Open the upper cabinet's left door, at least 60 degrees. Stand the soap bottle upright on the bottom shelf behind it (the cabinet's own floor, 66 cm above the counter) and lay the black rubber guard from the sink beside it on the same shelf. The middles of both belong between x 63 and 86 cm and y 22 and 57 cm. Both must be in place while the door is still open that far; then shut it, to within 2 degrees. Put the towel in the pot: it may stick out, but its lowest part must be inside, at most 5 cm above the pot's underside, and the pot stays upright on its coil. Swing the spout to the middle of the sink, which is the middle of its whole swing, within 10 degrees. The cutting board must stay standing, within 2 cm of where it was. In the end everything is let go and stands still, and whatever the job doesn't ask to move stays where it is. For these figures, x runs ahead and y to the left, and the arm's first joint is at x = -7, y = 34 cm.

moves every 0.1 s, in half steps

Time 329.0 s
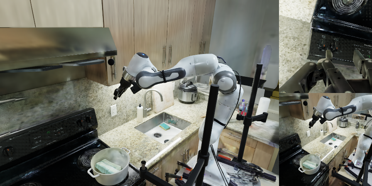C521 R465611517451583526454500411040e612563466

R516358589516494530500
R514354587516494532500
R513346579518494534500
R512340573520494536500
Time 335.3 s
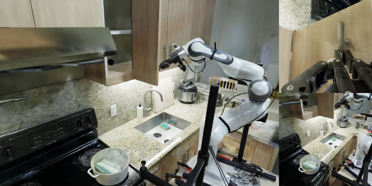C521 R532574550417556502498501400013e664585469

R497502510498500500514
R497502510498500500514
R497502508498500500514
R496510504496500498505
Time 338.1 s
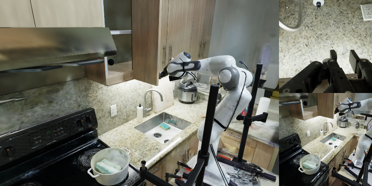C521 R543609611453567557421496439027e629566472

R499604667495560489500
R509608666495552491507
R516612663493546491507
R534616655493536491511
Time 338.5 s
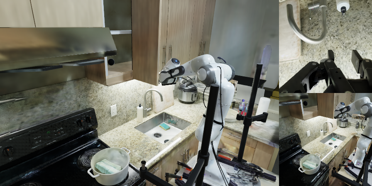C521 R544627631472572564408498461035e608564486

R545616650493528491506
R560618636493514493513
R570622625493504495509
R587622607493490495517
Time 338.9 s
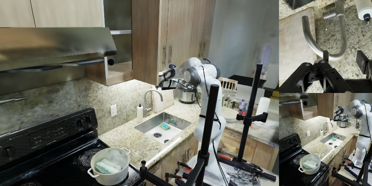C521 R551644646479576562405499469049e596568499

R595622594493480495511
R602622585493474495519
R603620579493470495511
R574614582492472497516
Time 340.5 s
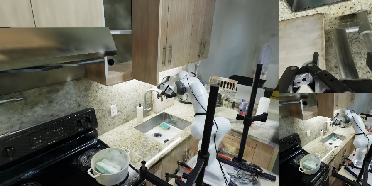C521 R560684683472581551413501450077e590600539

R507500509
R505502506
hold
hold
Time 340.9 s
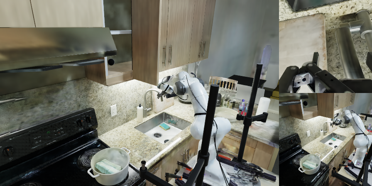C521 R561684685472581551413501450077e590602540

hold
hold
hold
R498498498
R498498498
R498498498
R498498498
R498498498
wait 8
R488498483
R477498470500496502500
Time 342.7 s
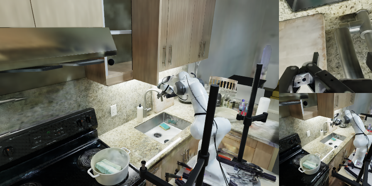C521 R560684684471581550413500450077e590602540

R467498457
R466498445502494500500
R469498441504494500500
R471498437504494498500
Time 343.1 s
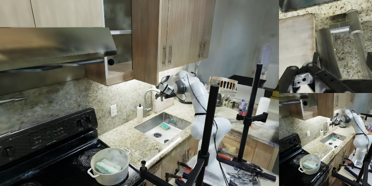C521 R554684680468581549415498448077e590599538

R473498435504492498500
R470498431504490498500
R464498428504488498500
R459498426504488498500
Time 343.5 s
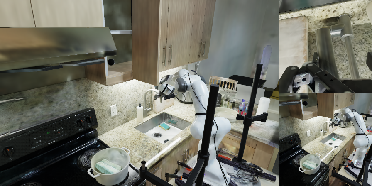C521 R550684673467581548417498445078e590594534

R458498428504488498500
R458500430504488498500
R470500445504490498500
R484500462504494498500
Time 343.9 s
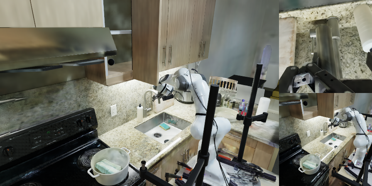C521 R544684666464582545420498441078e590591531

R495500474504496498500
R502500484506498497500
R504500485
R504500485
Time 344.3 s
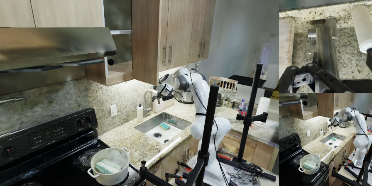C521 R544684665464581546420499440078e590590530

R505500487
R503500490
R503500494
R504500498
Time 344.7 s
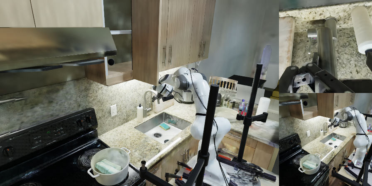C521 R544684663464581547420500439078e589588529

hold
R502502504
R502502504
R503502506
R503502506
R501500506
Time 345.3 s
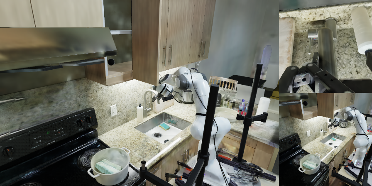C521 R544684663464581547420500440078e590588529

R500500504
R498500504
R498500504
R498500504
R498500504
R498500504
R498500504
R498500504
R498500504
R535508470
R571516438498498500500
R589540414493482495500
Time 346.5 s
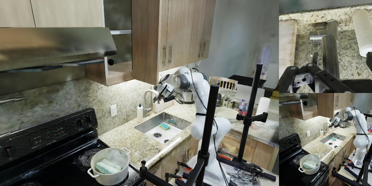C521 R549686661464581547421500439078e591587528

R593556397489466489500
R569566402487452487500
R542572413485444488500
R526582425487438487500
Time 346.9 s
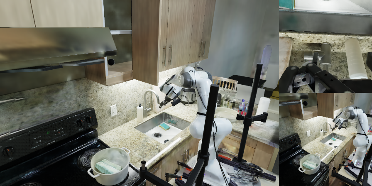C521 R560697650461586534436501423078e598585528

R519592435489436489500
R518610444491436489491
R521624451491436491491
R522630459493436493487
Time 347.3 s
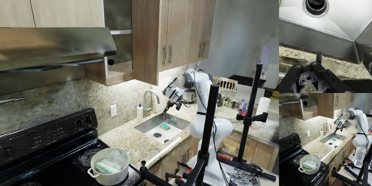C521 R564712641459590517463501407067e601590533

R520632466496434496493
R521634469498434498488
R521634471498434500493
R519634474498436500488
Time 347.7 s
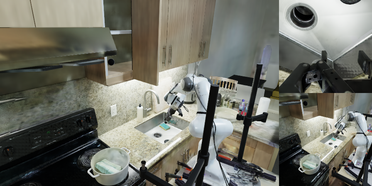C521 R569732635459591503495501400053e604600541

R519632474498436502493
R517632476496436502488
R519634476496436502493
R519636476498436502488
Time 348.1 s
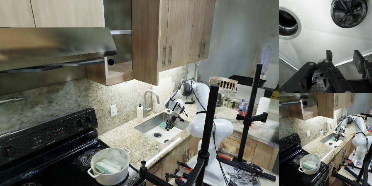C521 R572750630461592490524500403040e606611548

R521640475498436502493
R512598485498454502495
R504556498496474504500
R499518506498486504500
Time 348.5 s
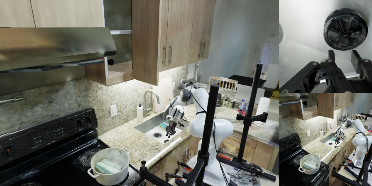C521 R575768626466592481547499412033e607626553

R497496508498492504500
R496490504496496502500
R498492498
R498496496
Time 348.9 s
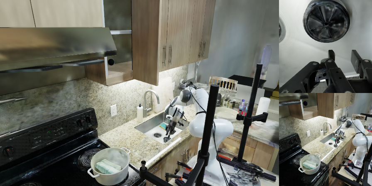C521 R575767627466592480550500413033e607627553

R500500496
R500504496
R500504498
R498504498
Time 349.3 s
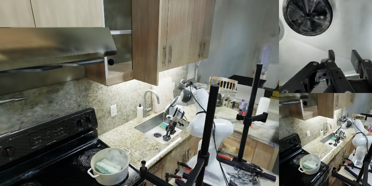C521 R575767626465591479550499414033e608627553

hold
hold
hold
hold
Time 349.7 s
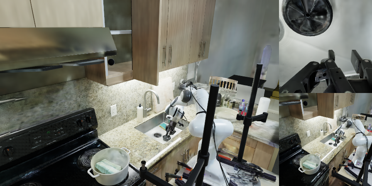C521 R575767626465591479549499413033e608628553

hold
hold
R502502520502514498500
R504506538502530498500
R506508556504542498500
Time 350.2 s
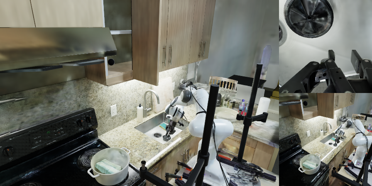C521 R575767629464591481543498410033e608628553

R507514566504548498500
R508518570504552498500
R508520572504554498500
R508520572506554497500
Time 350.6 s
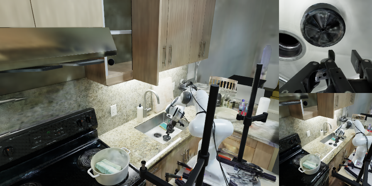C521 R575768636462592488522497403033e608631554

R508520574506554495500
R508520574506552495500
R506520574506552495500
R504534570506548495500
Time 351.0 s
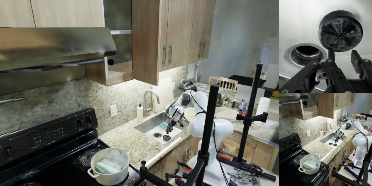C521 R576770646462592500494497400033e607636554

R505544564506540495500
R504550556506532495500
R505540544506522495500
R504538534508514497500
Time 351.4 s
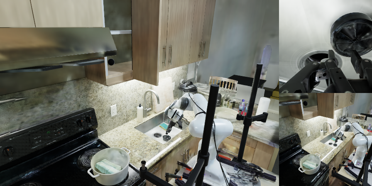C521 R576775651463593504480497402033e605643555

R505534526508508497500
R504532522506506497500
R504530518506504497500
R504528518506504497500
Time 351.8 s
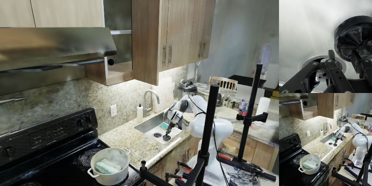C521 R576779652463593506478497402033e605647555

R504528516506504497500
R504526516506504497500
R506524513506502497500
R506518513506502497468
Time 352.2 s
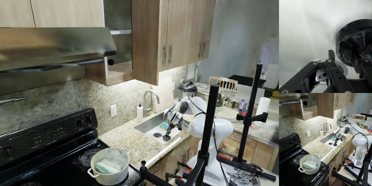C521 R576782653463593506478497403031e605651555

R506512513506502497468
R503508512506502497472
R506506515506502497481
R505510511506502497492
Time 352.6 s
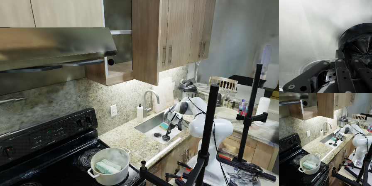C521 R576782653463593506478498403008e605651555

R503508510506502497493
R503508510506502497493
R503508510506502497493
R505508509
R505508509
R505508508
R505508508
R505508508
R505508508
R505508508
R505508508
R505508508
R505508508
R505508508
R505508508
R497470506
R489432505
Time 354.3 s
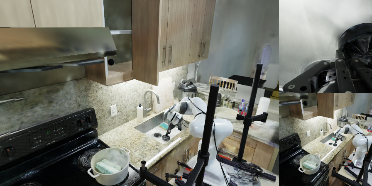C521 R576781654464593507477499403008e604650554

R483398474501504494493
R478374434497506488493
R481362383492510483493
R489358344490512479493
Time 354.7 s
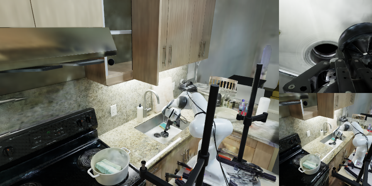C521 R571769652467594510474502403008e600635553

R497360315487514475493
R505362298487516475493
R507362292487516475493
R503362292489516477493
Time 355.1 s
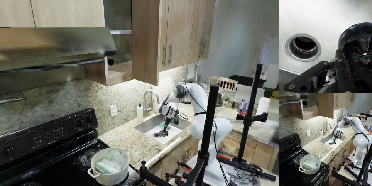C521 R567755635477597508469500405008e593612546

R491366296492516479493
R482368301494516483493
R466376307494514487493
R455382314497514490493
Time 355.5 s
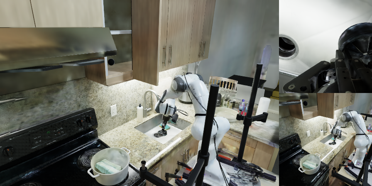C521 R559737610486599505461500408008e585590528

R444392323499514494493
R435398330502512498493
R427404337502512502493
R424408342502512504493
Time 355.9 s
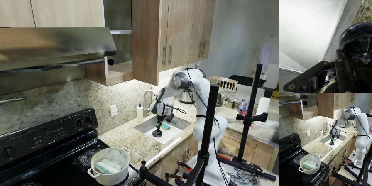C521 R543724589487599506455500410008e583578511

R424410347504512504493
R425412351504512504493
R425414353505512506493
R425416355505512506493
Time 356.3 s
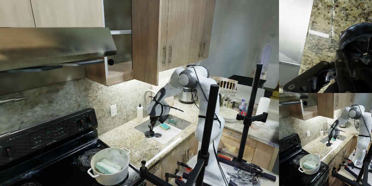C521 R526713570486599509450500413008e585571498

R426416357505512506493
R424418360505512506493
R424414362503512508493
R426412365503512506493
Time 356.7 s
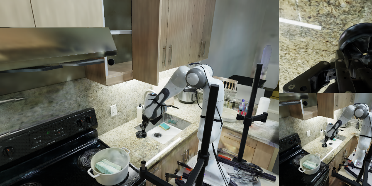C521 R511703554483598512446501416008e590567489

R434400377505512506493
R439388388505514506493
R450368409509516507493
R458350428511518507493
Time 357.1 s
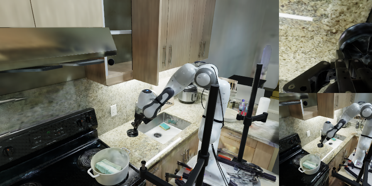C521 R493686536477596517440499420008e597564480

R473336457515520506493
R487328475515520508493
R504324500517520508493
R518324516519520508493
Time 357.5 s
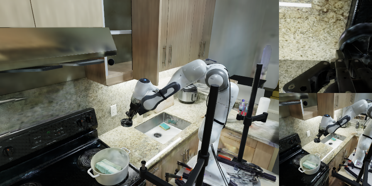C521 R485660533471592525432499426008e607563472

R528328531521522508493
R532330537521522508493
R533332539521522508493
R531334539521520506493
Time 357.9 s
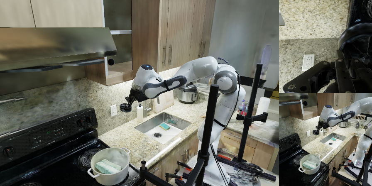C521 R485633538467587537425500434008e614564465

R529336539521520506493
R527336539521522506493
R525338539521522508493
R523338540521522508493
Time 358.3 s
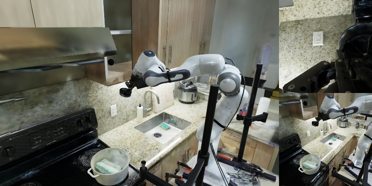C521 R486606545464580548419500441008e617564462

R521338540521522506493
R521338540521522506493
R511340545519522506493
R502342550519520506493
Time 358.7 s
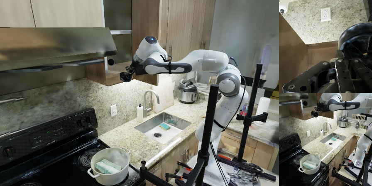C521 R487583550464573558414499448008e616564461

R471372564515516504493
R444400577512512503493
R415446588508506499493
R396480594504500496493
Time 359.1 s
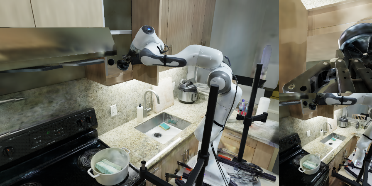C521 R480564560463566566412498453008e606564468

R384504598501496494493
R380514596499494494493
R383516590499494494493
R391516583499492494493
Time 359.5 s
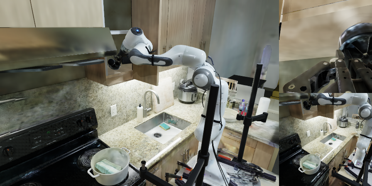C521 R464566573462566565413498451008e591566482

R422528559499494494493
R450540536501494494493
R475540513501496494493
R490532497503496494493
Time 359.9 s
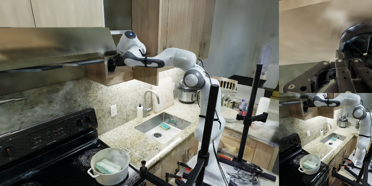C521 R455573581462567563413498450008e583569490

R499516490504496496493
R503508490504496498493
R503506490506496497519
R505508489504496498519
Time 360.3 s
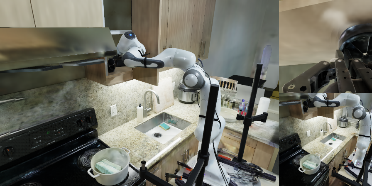C521 R454573581461567563414498450013e583570490

R507508491504498496519
R507510491504498496509
R509508491504498496500
R509504493
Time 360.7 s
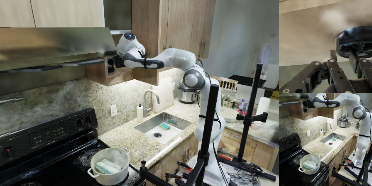C521 R454574580462567564414499449027e583569490

R509500495
R510498497
R506498501
hold
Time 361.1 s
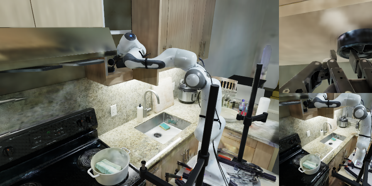C521 R455574579462567564414500449027e584569489

hold
R496502502
R496500500
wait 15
R513476487
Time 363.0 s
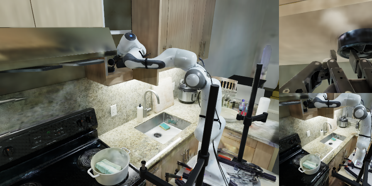C521 R455574579462567564414500449027e584569489

R527452469
R557470433500506502500
R589500399500514500500
R615544374500520498500
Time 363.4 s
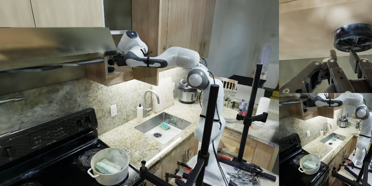C521 R458570573461565565414500449027e588567484

R635578362500526500500
R638616384504532500500
R635644410508536503500
R612668455513536505500
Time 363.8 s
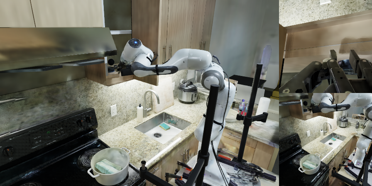C521 R469580557468565569410501457027e600564471

R590682492515532506500
R569686522517530508500
R555682538517530510500
R545676545515528510500
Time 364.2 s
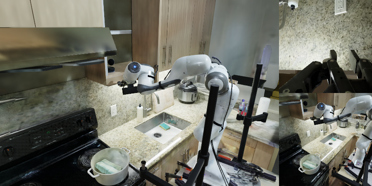C521 R477611558480558579404504473027e602564467

R537670546515526510500
R534666555513522511500
R535662562511520511500
R541658574509516509500
